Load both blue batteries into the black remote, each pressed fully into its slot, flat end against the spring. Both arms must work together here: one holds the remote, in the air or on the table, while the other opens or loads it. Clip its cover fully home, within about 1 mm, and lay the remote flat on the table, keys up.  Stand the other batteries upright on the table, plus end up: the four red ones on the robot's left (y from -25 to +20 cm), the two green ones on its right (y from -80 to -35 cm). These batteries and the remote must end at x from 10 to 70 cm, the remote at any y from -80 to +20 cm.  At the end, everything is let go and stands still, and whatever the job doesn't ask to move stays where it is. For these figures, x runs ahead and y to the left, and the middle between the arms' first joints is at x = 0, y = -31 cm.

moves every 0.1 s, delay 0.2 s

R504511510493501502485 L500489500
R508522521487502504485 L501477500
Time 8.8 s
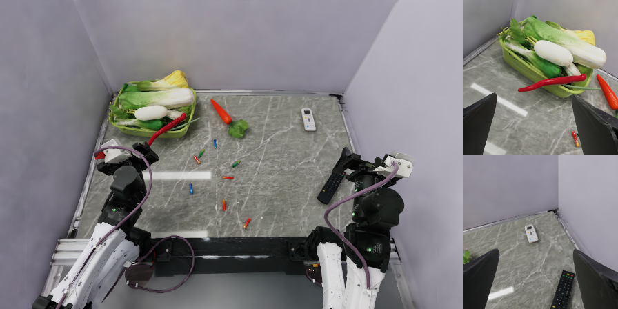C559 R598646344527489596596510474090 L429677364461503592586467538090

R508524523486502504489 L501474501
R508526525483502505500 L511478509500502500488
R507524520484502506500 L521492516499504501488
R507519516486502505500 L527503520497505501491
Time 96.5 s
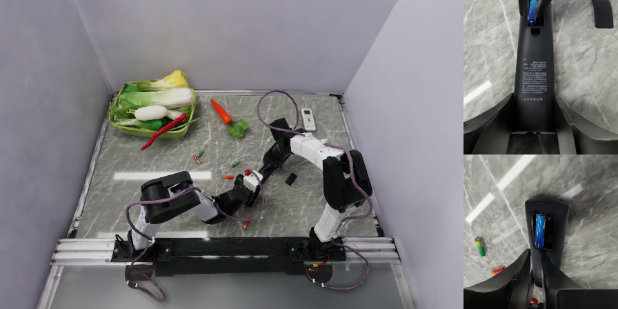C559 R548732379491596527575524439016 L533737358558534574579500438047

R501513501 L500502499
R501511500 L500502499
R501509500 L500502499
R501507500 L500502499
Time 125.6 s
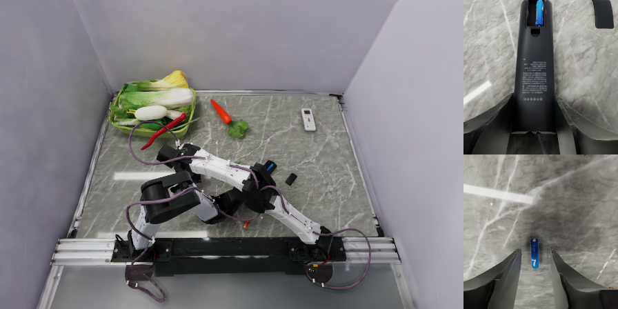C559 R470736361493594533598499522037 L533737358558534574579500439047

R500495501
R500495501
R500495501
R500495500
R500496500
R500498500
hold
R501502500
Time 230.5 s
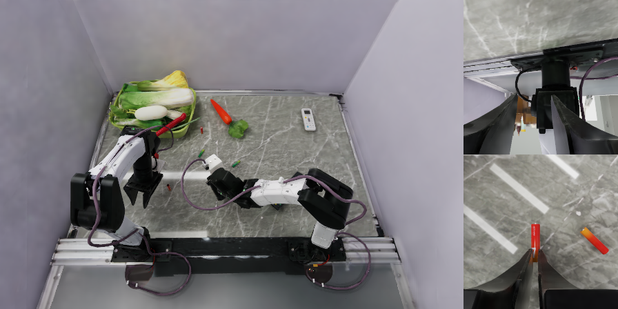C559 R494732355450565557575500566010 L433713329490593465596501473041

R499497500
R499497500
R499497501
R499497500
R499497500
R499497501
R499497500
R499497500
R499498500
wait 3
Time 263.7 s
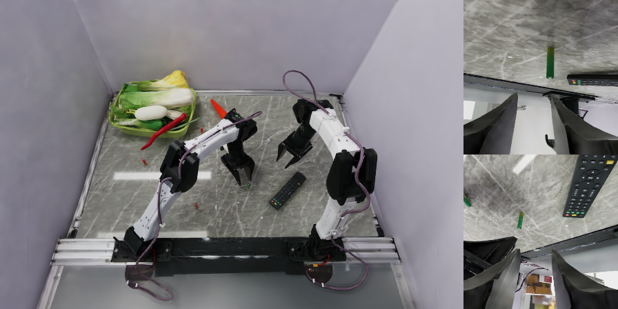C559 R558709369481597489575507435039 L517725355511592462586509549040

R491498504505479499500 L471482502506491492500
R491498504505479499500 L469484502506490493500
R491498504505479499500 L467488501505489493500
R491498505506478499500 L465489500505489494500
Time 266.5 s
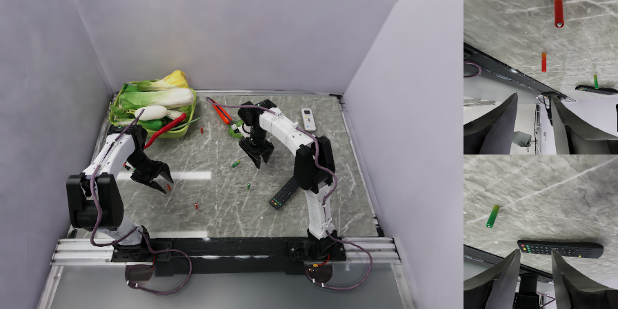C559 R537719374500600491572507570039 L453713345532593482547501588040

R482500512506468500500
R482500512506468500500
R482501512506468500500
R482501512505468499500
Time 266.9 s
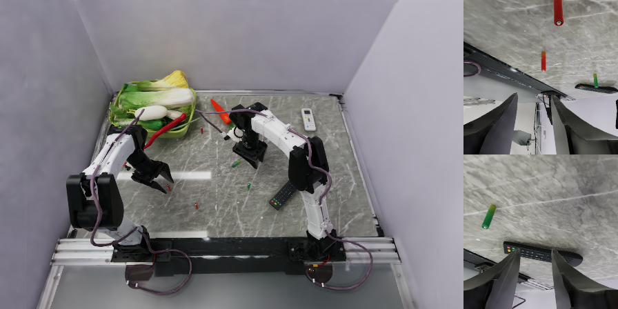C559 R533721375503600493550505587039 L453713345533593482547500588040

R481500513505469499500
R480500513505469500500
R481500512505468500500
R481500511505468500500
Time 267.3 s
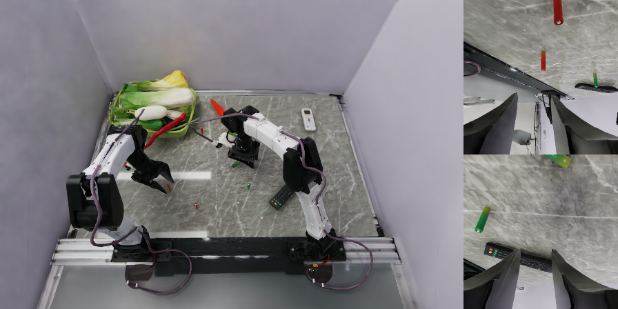C559 R529723376506600496524503597039 L454713345533593482547500588040

R480500511505468499500
R480501511505468499500
R480501512504468499500
R479500512504468499500
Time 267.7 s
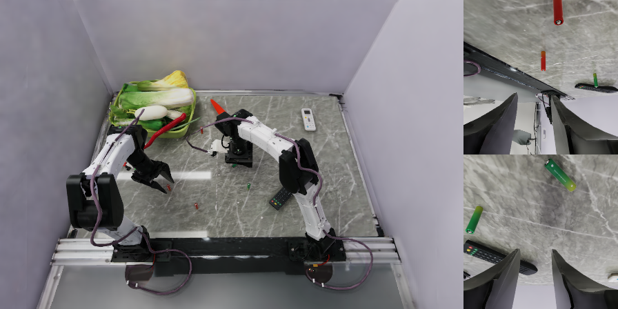C559 R526725377508600498500502600039 L454713345533593482547500588040

R479500512504468499500
R478500512504468499500
R478500511504468499500
R479500511505468499500
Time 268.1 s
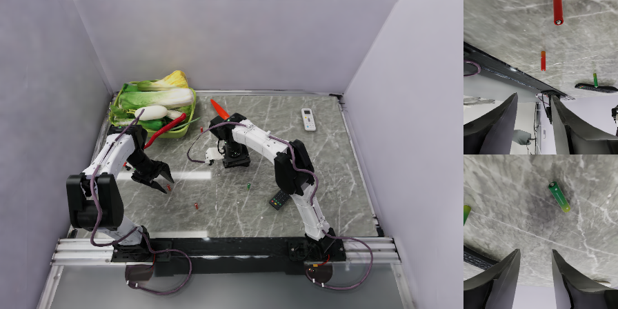C559 R522727379510600501469502595039 L454713345533593482547500588040

R479500511505468498500
R480501510504468498500
R485505506503476498500
R490509504502484498500
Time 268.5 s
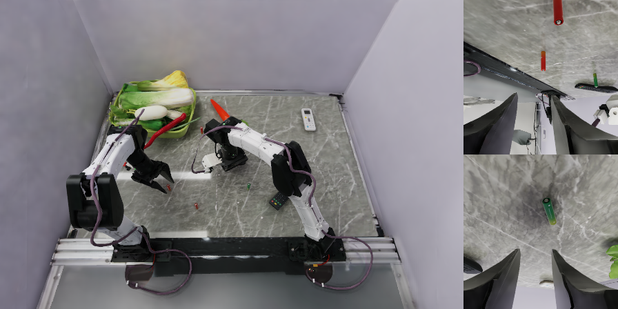C559 R517728381510599507445500583039 L454713345533593482547500588040

R494511502501490498500
R494511502501494499500
R494511502501495499500
R494511501501496499500
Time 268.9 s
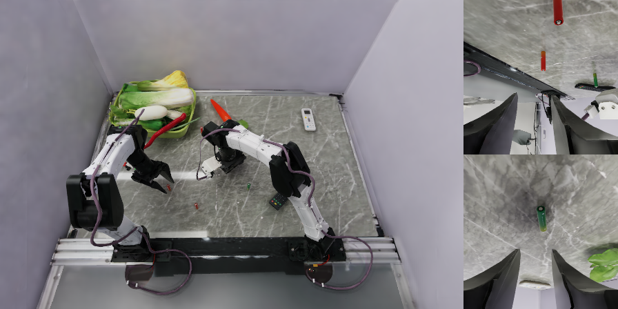C559 R516730382510599508436501577039 L454713345533593482547500588040

R495508500501496499500
R496505499501497499500
R496502499501497499500
R496501499501497500500
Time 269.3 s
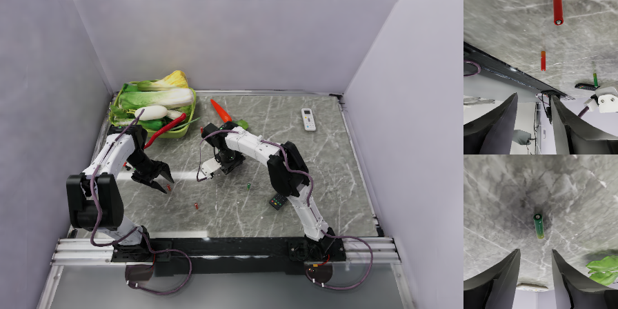C559 R515733382510599508435501576039 L454713345533593482547500588040

R496500499501497500500
R496500498501497499500
R496499499
R497499499
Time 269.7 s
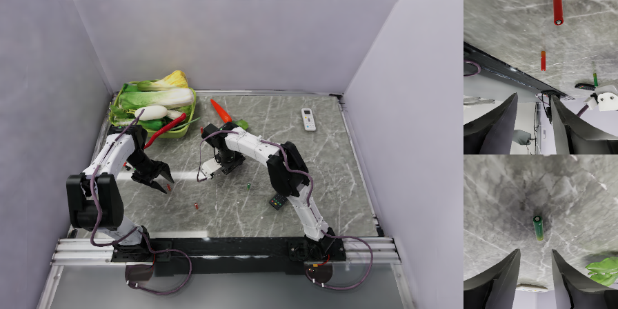C559 R515733382510599508434501576039 L454713345533593482547500588040

hold
hold
R500499502
hold
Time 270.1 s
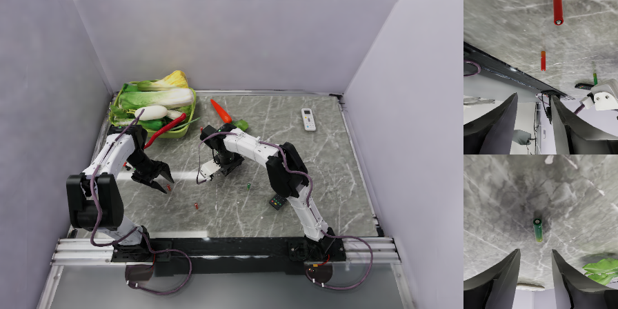C559 R514733382511599509433501574039 L454713345533593482547500588040

hold
hold
R499499502
R499498502
R499498502
R499498502
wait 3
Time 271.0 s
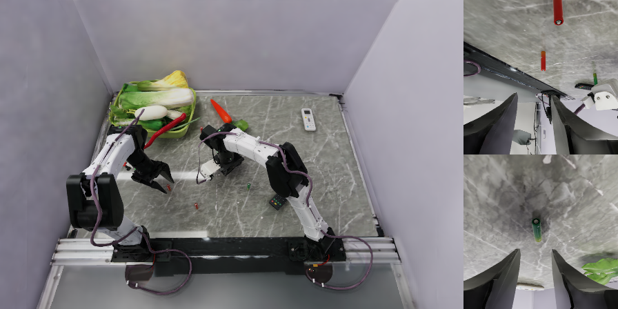C559 R514733382511599509433500574039 L454713345533593482547500588040

hold
R499506499
R499511498
R499513498500499500500
R500515497
R502517495
R503518494
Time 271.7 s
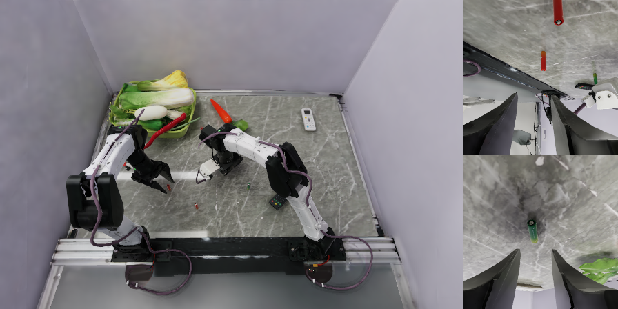C559 R513734383509599511433498574039 L454713345533593482547500588040

R503516494
R503516494
R503515494
R504515494
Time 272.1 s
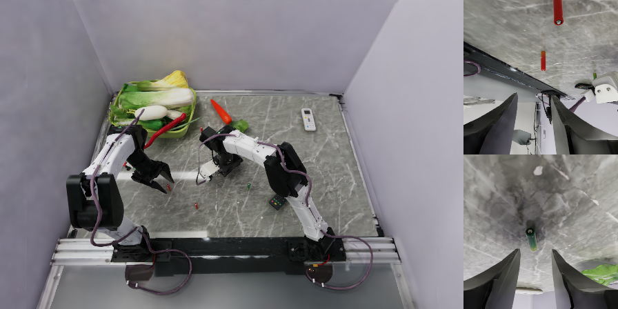C559 R513737383509599511433498574039 L454713345533593482547500588040

R504513493
R504511493
R504509493
R504508493
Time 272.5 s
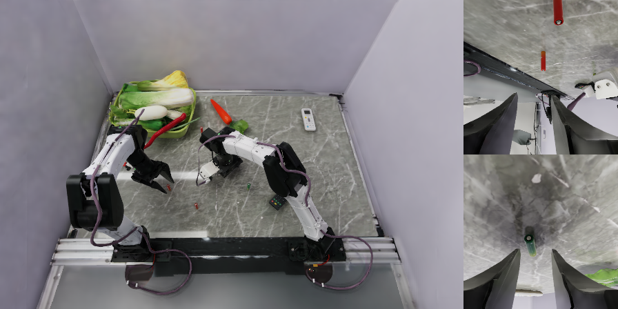C559 R513739383509599511433498574039 L454713345533593482547500588040

R504508493
R504508493498499498500
R504507493
R502504495
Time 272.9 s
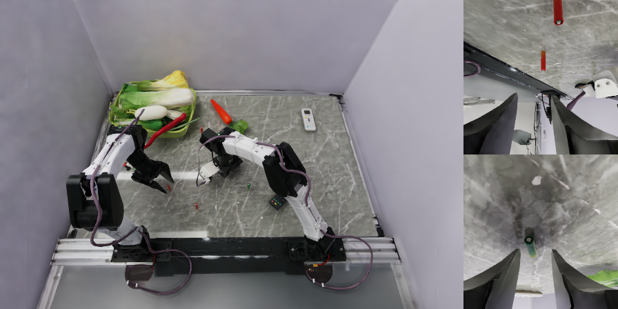C559 R513739383509599511433498574039 L454713345533593482547500588040

hold
hold
hold
hold
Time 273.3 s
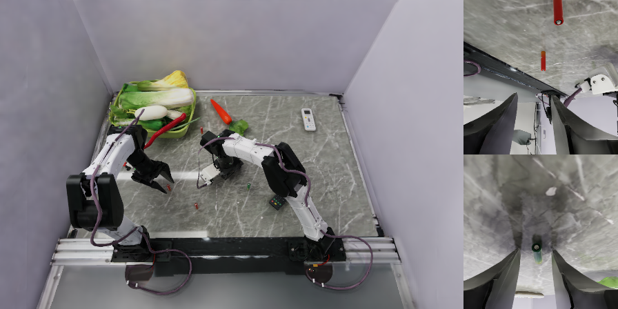C559 R514741381511599510432500574039 L454713345533593482547500588040

R499499500500500501460
R499499500500500501460
R500499500500500501474
R500498500499500500491
R500499499499500500491
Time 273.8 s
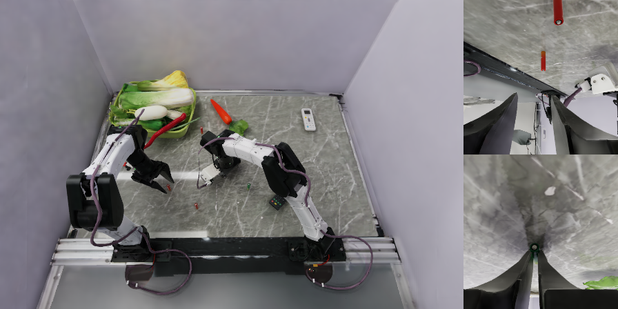C559 R514741382511599510432500574009 L454713345533593482547500588040

R500499500500500500491
R500485501
R500471501
R502466503501504504491
R503462505502507508491
R504466506504513513491
R504468505505518518491
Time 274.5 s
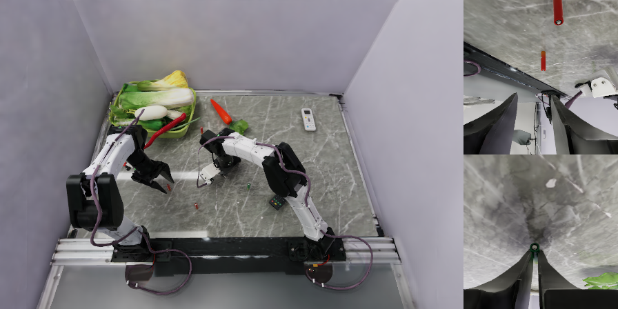C559 R514738382511599510432500573009 L454713345533593482547500588040

R505474507506522521491
R503479509507524523491
R499482512507524524491
R496483513507524525491
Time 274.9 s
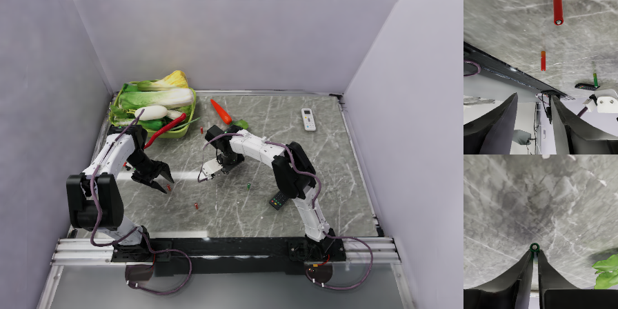C559 R516733381500599511444491582009 L454713345533593482547500588040

R495481515507524526491
R495480516508524527491
R495479517508524528491
R494478518508523529491
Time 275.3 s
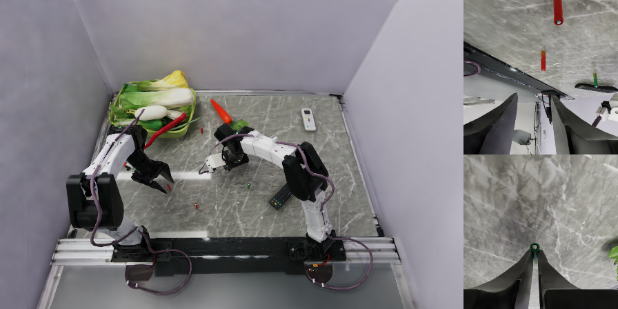C559 R518733382486598516464480591010 L454713345533593482547500588040

R493477519507523530491
R492477520507522531491
R493476520507521531491
R492476520507520531491
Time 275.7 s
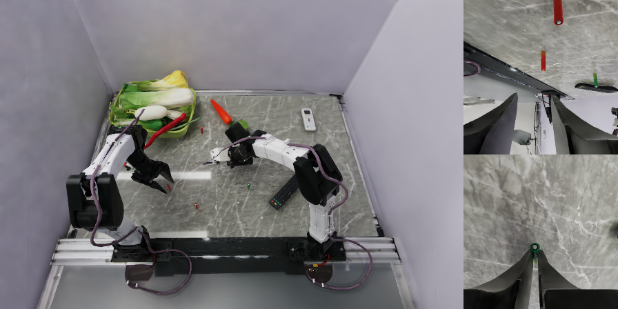C559 R520732383471593524487471595010 L454713345533593482547500588040

R492474521508519532491
R491473521508519533491
R492472522508518534491
R491470523508517534491
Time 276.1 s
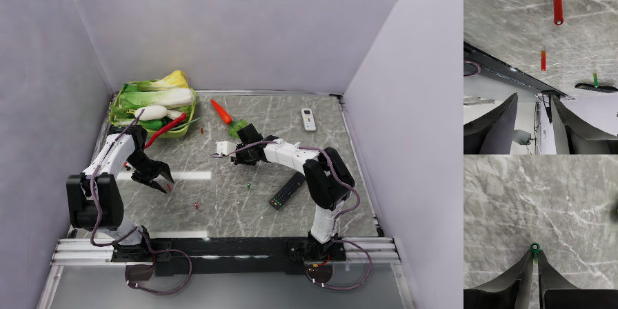C559 R522732385458585533511469594010 L454713345533593482547500588040

R491468524508516535491
R491466524508515535491
R492465524508514536491
R493463524509513536491
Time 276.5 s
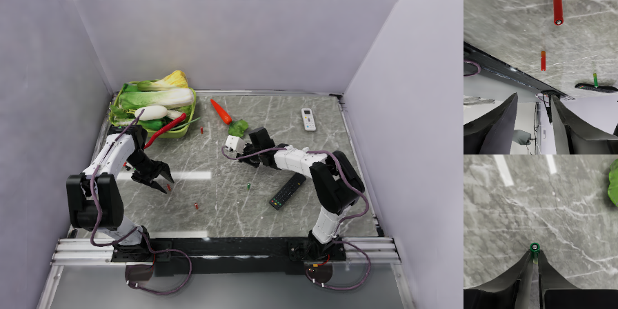C559 R524732387445573542533472590010 L454713345533593482547500588040

R493462524510511537491
R494460524510510537491
R494458524511508537491
R495457525511507537491
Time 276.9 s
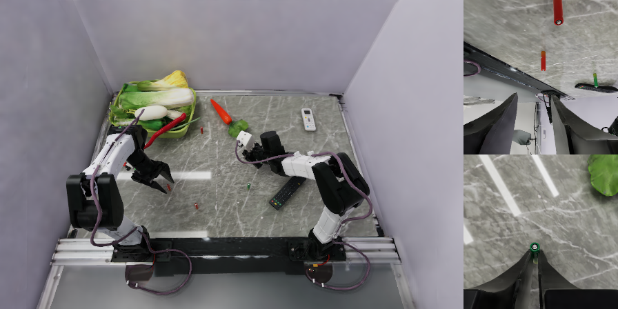C559 R526731389435557551550482585010 L454713345533593482547500588040

R495461523511506537491
R496468520510505537491
R497482516509503529491
R497487514509501522491
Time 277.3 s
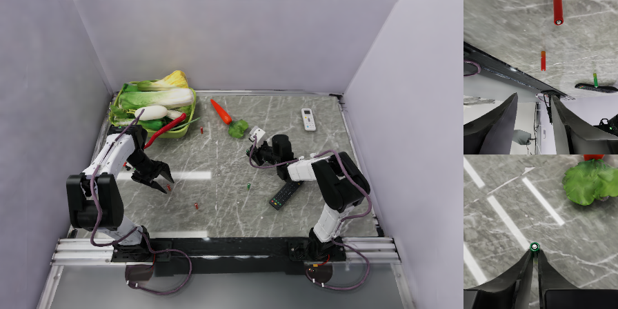C559 R526727393427534559561494579010 L454713345533593482547500588040

R496482513510500515491
R497482512510500511491
R498485510509500509491
R500490508507501507491
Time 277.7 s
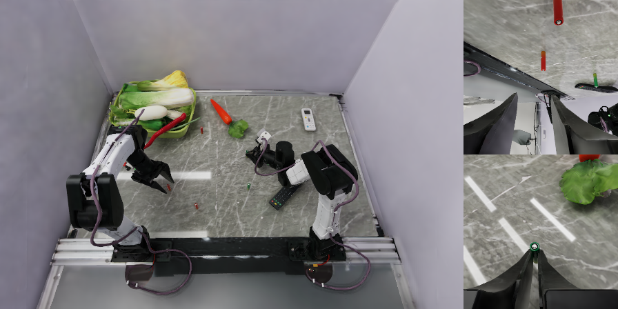C559 R526730395424523560562501578010 L454713345533593482547500588040

R501495507505501506491
R501495506505501505491
R501494508505501505491
R501495507505501505491
